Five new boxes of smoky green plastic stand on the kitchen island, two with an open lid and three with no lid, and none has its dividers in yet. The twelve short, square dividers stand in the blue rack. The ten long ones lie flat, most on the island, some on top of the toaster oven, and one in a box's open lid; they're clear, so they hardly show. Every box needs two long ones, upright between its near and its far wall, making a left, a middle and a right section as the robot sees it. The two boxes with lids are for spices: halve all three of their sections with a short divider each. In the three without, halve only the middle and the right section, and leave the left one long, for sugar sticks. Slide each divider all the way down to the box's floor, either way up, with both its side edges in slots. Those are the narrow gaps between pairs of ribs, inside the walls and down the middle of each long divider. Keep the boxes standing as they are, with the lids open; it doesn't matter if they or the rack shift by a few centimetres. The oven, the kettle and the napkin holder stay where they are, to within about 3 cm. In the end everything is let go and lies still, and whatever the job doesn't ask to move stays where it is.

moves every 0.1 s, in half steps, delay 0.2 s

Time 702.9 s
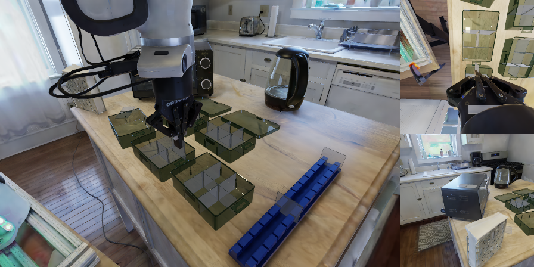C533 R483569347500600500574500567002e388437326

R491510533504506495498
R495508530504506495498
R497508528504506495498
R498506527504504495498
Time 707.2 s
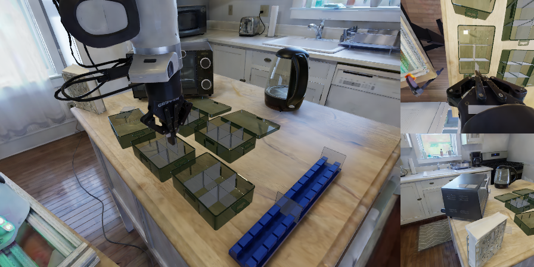C533 R479573356502600501575498566002e388437328

R501500498
R501502498
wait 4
R500502500
R500504500500498500498
R500504500
R500504500
hold
hold
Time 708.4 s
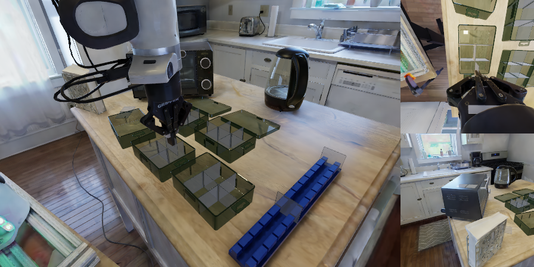C533 R479574356502600501575498567002e388437328

hold
R502504501
R502506501
R502506501
R502504501
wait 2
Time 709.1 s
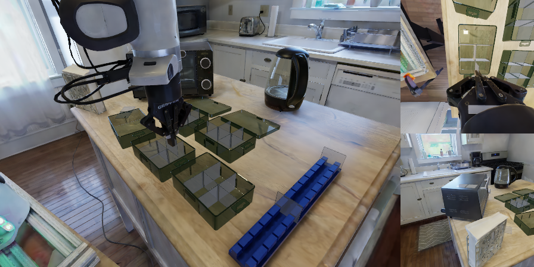C533 R479575356502600501574498567002e388437328

R502500501
R502502501
R502504501
R500506500
R500506500
R500506500
R500506500
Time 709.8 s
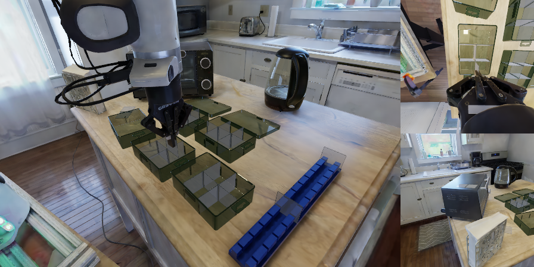C533 R479575356502600501574498567002e389437328

R501506498
R501504498
hold
hold
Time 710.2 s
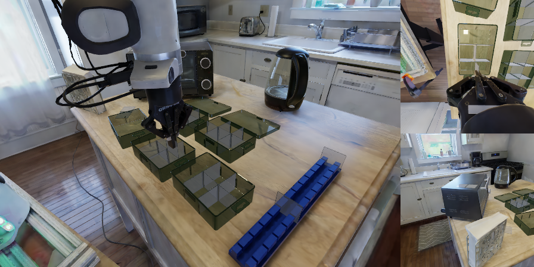C533 R479576356502600501575498567002e390437328

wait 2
R498502499
R498504499
R498508499
R498510499
R498510499
R498510499
